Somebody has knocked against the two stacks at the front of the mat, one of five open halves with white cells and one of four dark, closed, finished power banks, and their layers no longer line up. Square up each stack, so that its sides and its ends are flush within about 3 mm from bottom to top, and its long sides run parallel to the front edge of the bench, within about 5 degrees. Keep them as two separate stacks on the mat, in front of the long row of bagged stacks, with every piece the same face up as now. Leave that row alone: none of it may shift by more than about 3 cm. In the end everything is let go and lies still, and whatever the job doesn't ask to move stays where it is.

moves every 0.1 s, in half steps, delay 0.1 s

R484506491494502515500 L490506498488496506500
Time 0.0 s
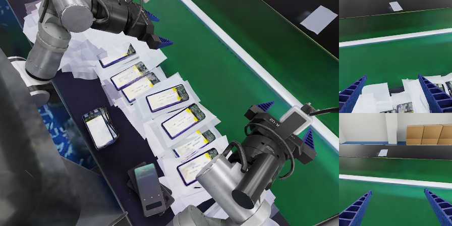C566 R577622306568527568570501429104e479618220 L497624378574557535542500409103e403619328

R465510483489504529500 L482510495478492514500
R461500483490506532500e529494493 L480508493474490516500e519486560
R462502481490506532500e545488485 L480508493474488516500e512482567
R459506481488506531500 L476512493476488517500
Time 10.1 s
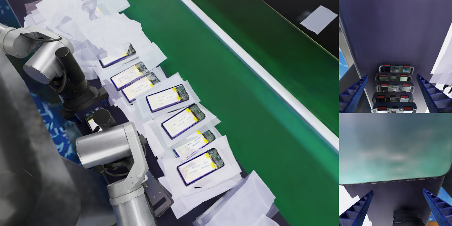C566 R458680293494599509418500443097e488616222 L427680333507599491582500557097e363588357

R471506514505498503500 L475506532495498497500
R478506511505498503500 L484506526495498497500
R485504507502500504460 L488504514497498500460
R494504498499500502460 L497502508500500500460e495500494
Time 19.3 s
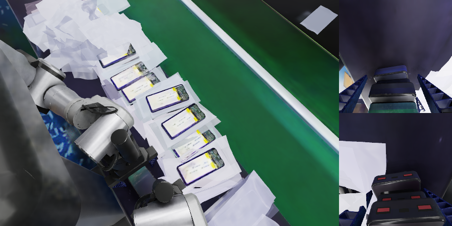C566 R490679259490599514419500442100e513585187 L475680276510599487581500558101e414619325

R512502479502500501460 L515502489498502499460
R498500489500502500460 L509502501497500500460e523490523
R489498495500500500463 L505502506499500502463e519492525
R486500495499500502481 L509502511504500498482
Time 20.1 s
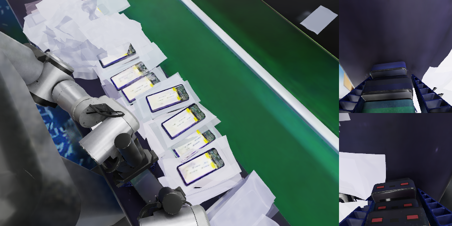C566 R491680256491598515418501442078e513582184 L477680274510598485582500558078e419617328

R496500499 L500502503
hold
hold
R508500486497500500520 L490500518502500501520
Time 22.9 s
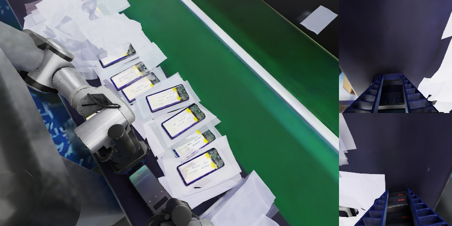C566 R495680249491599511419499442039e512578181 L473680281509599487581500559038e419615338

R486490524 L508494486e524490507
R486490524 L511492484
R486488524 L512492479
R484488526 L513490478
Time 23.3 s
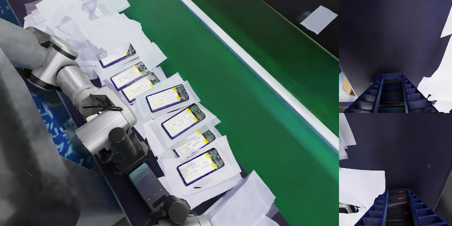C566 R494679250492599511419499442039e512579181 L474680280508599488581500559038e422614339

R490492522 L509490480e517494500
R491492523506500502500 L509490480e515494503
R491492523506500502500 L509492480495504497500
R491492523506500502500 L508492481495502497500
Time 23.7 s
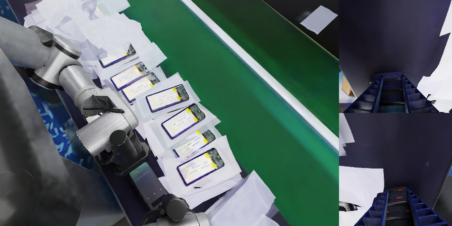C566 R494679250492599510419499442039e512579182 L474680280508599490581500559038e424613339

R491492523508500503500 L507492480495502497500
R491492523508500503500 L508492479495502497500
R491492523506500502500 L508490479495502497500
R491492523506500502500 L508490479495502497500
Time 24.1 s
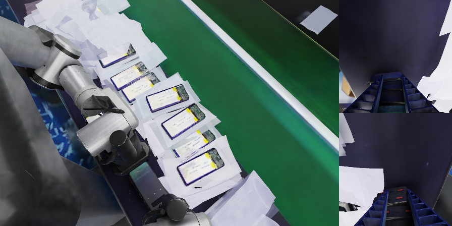C566 R494679250491599510418499442039e512579182 L474680280508599490581500559038e424613339

R491492523508500503500 L508492479493502495500
R491492523508500503500 L508492479493502495500
R491492523506500502500 L509490480495502497500
R491492523506500502500 L509490480494502498500
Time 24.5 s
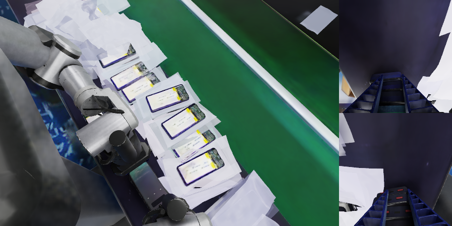C566 R494679250491599510418499442039e512579182 L474680280508599490581500559038e424613339

R491492523506500502500 L507490480494502498500
R491490523508500503500 L508492479493502495500
R491490523508500503500 L508492479493502495500
R491492523508500503500 L508490479495502497500
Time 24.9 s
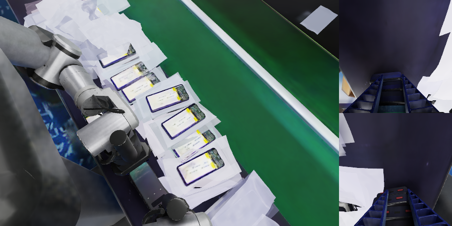C566 R494679250491599510418499442039e512579182 L474680280508599490581500559038e424613339

R491492523506500502500 L509490480495502497500
R491492523506500502500 L507492480495502497500
R497496518506500502500 L504496488495502497500
R503502509508500503500 L501502496495502497500
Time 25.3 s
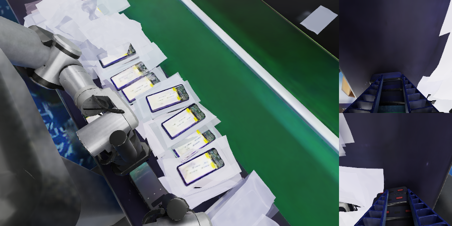C566 R494679250491599510418499442039e512579182 L474680280508599490581500559038e424613339

R515504503506500502500 L491504503494502498500
R523504494 L482504512
R521502495501500498540 L485502511500500500540
R511500498501500498540 L495500504500500500540
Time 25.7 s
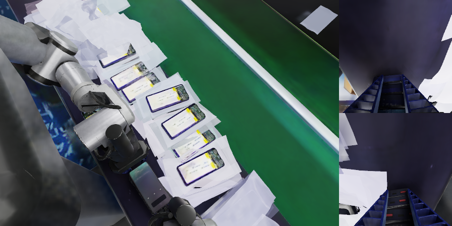C566 R497680250490599513419499442052e513577181 L472680282509599487581500558052e421613342

R502500501503500500540 L500500497498500499540
R501500498500500500522 L500500500500500500523
R501500498498500499509 L500500503500500500510
hold
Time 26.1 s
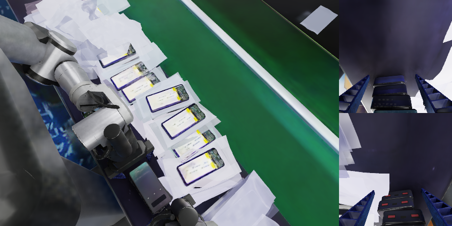C566 R497680250490599514419500442092e513577181 L472680281509599486581500558092e420613342

hold
hold
hold
R487500515 L510500485
R479500527502500501500 L519500472
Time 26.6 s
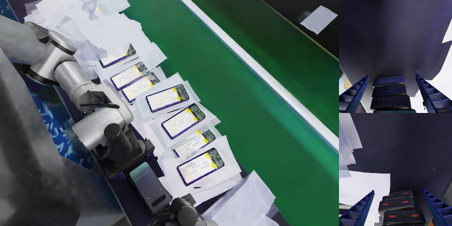C566 R496680251491599513418500442093e513578181 L473680281509599486581500558093e421613341

R478498531 L521500470
R489500519 L514504483
R489500516 L512502486e522494496
R490500515 L509502487e522492500
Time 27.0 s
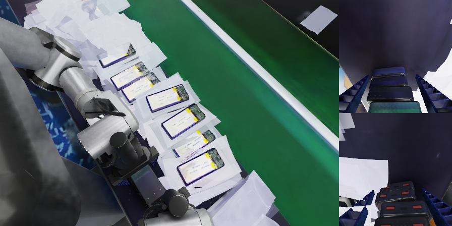C566 R493680255490598514419500442093e512582183 L476680276509599486581501558093e424613338

R493500510 L507502490
R494498501500500500460 L504502498498500499460
R493498495500500500460 L504500501498500499460
R489500492500500500471 L507500507500500500471
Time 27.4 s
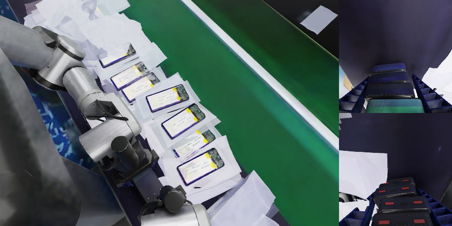C566 R492680257491598515419501442073e512583184 L477680274509598485582501558073e427612337

R484500491499500502485 L517498514504500498484e515490510
R482500490499500502484 L519498515504498498484
R482500490498500503485 L517498514502498497484
R482500490 L515500510
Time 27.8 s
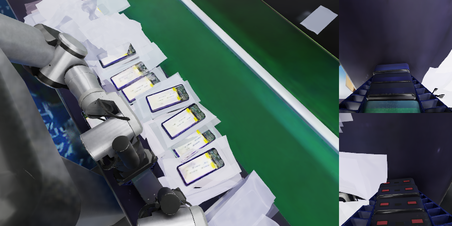C566 R492680257492599515418502443066e511583183 L477680274508599485582502557067e429611338

R483500493 L515500510
R483500493 L514500512
R483502493 L514500512
R483502493 L515500510
R483500493 L515500510
R483500493 L514500512
R483502493 L514500512
R483502493 L515500510
R483500493 L515500510
R483500493 L514500512
R483502493 L514500512
R483502493 L515500510
R483500493 L515500510
R481500492 L515500513
R481502492 L517500514
R480502491 L518500513
R480500491 L519500515
R488502496499498504519 L509500509502496497519
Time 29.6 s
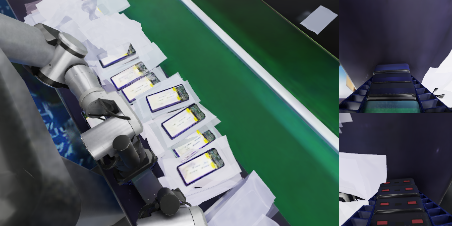C566 R492680256492599515418502443066e511583183 L477680274508598484583502556066e429611339

R496502502499498504519 L502500501502496497519e505496506
R505502493498500503515 L493502510501498498515e500494514
R519502484 L483502517
R527504468 L476504534
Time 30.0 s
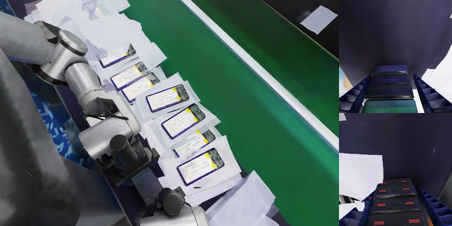C566 R492680255490598514419500442085e512581183 L476680277510599486581500558086e428610342

R531506459 L469504537
R523504470 L478502524
R514502480 L486500512502500501500
R510502485 L489500512
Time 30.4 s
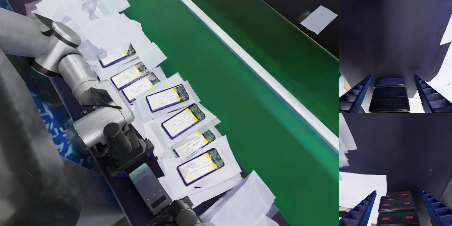C566 R496680249490598514419500442085e512577180 L472680283510599486581500558086e423610346

R509502487498500499460 L490502510502500501460
R503502495498500499460 L495502504500500500460
R501500498500500500466 L497500500500500500466
R500500500500500500486 L497502500500500500486
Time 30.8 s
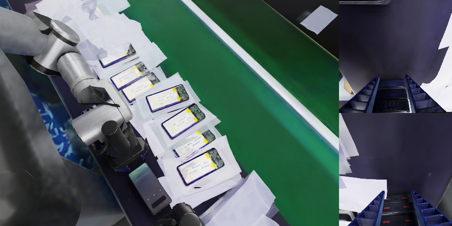C566 R497681247490599513419500442043e512575179 L471681284509599486581500558043e423609347

R501500498500500500495 L498500499500500500495
hold
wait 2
R493498510 L507498490
R487496518 L513496482
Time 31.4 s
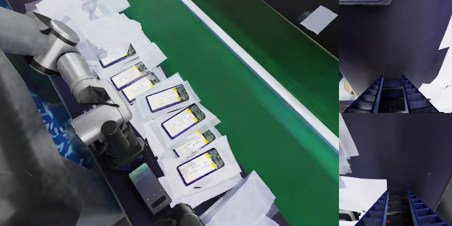C566 R497681247490599513418499442038e512576180 L471681283509599486581500558039e423609347

R490494518 L512496486
R494494513 L509496491
R494494513 L510496490
R491492516 L511494488
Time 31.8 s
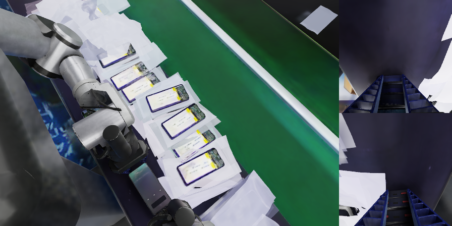C566 R495680250490599513418499442038e512578180 L473680280510599486582500558039e425610345

R491492516e493514503 L509494491
R490492518e492514501 L510494490
R490492518 L512494486
R488492521 L514492483
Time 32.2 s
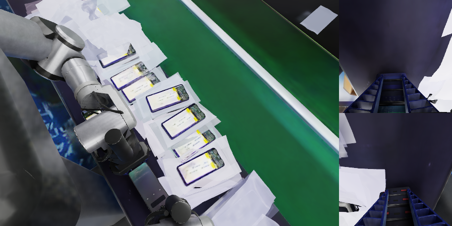C566 R494679251491599511418499442038e511580181 L473679280508599488581500558038e427610343

R487490522 L515490481
R488490524 L514490480
R490492522506500502500 L513490482495500497500
R490492522506500502500 L513490482495502497500
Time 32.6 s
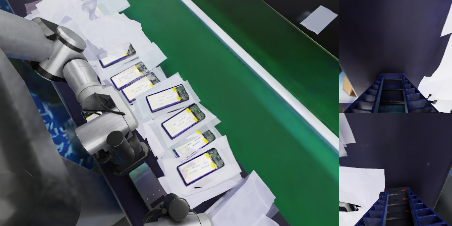C566 R494679250491599510418499442038e511580181 L474679280507599489581500559038e428610342

R490492522506500502500 L513490482495502497500
R490492522506498502500 L513490482495500497500
R490492522508498503500 L513490482495500497500
R490492522508500503500 L513490482495500497500
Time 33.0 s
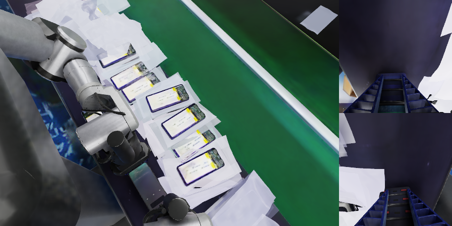C566 R494679250492599510419499442038e511580181 L474679280507599489581501558038e428610342

R490492522506500502500 L513490482493502495500
R490492522506500502500 L513490482493502495500
R488492524506500502500 L511492481495500497500
R490492522508500503500 L511490481495500497500
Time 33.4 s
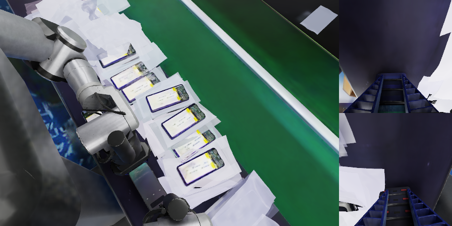C566 R494679250492599510418499442038e511580181 L474679280507599489581500559038e428610342

R490492522508498503500 L511490481495502497500
R490492522508500503500 L511490481495502497500
R490492522506500502500 L511490481495502497500
R490492522506500502500 L511490481495500497500
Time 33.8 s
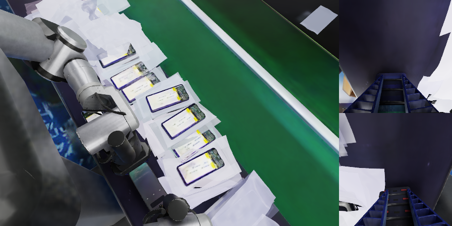C566 R494679250492599510418499442038e511580181 L474679280507599489581500558038e428610342

R490492522506500502500 L508490481495500497500
R490492522506500502500 L508492481493502495500
R490492522508498503500 L508492481493502495500
R488492524508498503500 L508490481495502497500
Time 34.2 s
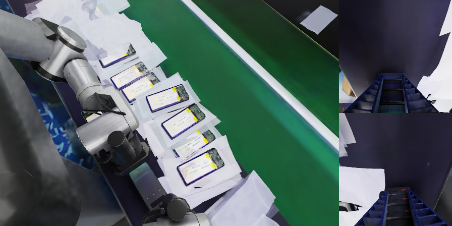C566 R494679250492599510418499442038e511580181 L474679280508599489581500559038e428610342

R490492522505500503500 L509490480495502497500
R490492522505500503500 L509492480495502497500
R490492522506500502500 L508492481495502497500
R490492522508500503500 L508490481495500497500
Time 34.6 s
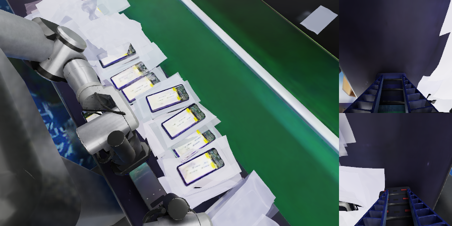C566 R494679250492599510418499442038e511580181 L474679280508599489581500559038e428610342

R490492522508500503500 L509490480495500497500
R490492522508500503500 L508492481495502497500
R490492522506500502500 L508492481495502497500
R490492522506500502500 L508490481495502497500
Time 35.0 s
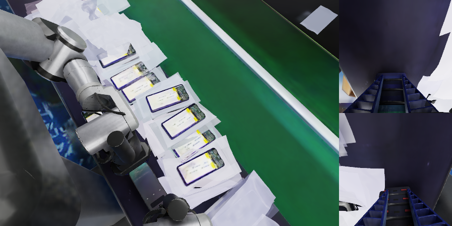C566 R494679250492599510418499442038e511580181 L474679280508599489581500559038e428610343

R496498517506498502500 L504496488495502497500
R500502510508498503500 L499502494495502497500
R507504500506500502500 L495504504
R512504489 L488504514
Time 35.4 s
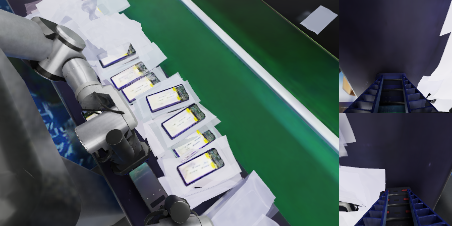C566 R494679251491599512419500442038e511579181 L474680280509599488581500558038e427610343

R509504491502502501540 L489502512498500499540
R503502495500502500540 L496500502500500500540
R500500500500500500532 L500500497500500500532
R500500500500500500513 L501500498500500500513
